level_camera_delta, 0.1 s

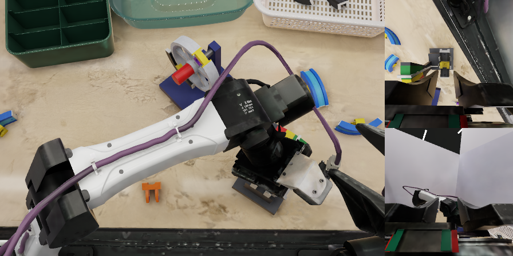R 161 379 104, -71 -56 43, 56 -8 83, 54. L 128 705 163, 44 84 -30, -58 1 -81, 42. Camera 848, -1 94 33, 100 1 0

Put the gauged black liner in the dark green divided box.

R500500500500500500501 L527499477489501483499
